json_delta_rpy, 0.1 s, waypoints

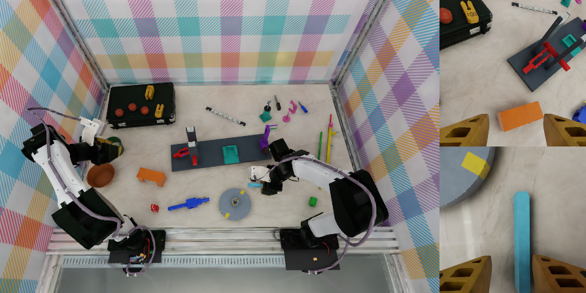R 196 -161 25, 0 37 -93, 100 -7 -3, 31. L 257 355 239, 54 -54 -64, -51 -82 26, 41. Camera -163 1 960, 50 1 -87, -1 -100 -1

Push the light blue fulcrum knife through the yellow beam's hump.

{"right": {"position": {"x": 8.7, "y": 7.3, "z": -5.6}, "rotation": {"roll": 0.2, "pitch": -2.3, "yaw": -0.1}, "grip": 0.35}, "left": {"position": {"x": 0.0, "y": -0.1, "z": -0.3}, "rotation": {"roll": 0.0, "pitch": -0.3, "yaw": -0.1}}}
